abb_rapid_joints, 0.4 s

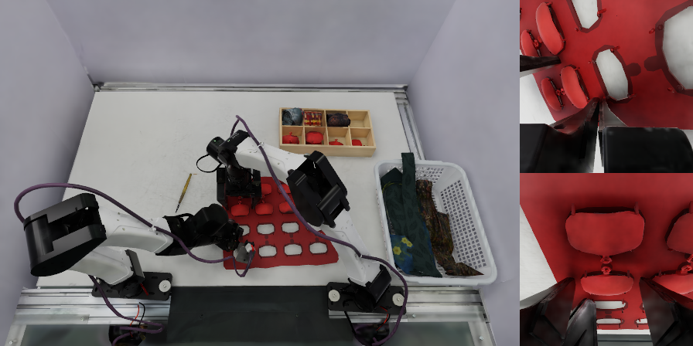R joints 51 135 110 -65 0 45, 247 44 18, 0 0 -100, 11 -99 0, 65. L joints -61 79 19 15 -4 60, 186 61 17, 40 -58 -71, -72 28 -63, 0. Camera -184 -25 944, 51 1 -86, 5 -100 1
T_ROB_R: MoveAbsJ [51.0,134.9,109.6,-65.3,0.2,44.7], vmax, fine, tool0;
T_ROB_R: g_MoveTo 64.9;
T_ROB_L: MoveAbsJ [-60.8,79.4,19.4,14.8,-4.0,60.4], vmax, fine, tool0;
T_ROB_L: g_MoveTo 0.0;

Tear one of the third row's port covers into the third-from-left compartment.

T_ROB_R: MoveAbsJ [51.3,138.6,109.4,-65.0,0.2,44.4], vmax, fine, tool0;
T_ROB_R: g_MoveTo 57.7;
T_ROB_L: MoveAbsJ [-60.8,80.8,18.6,11.1,-4.0,59.9], vmax, fine, tool0;
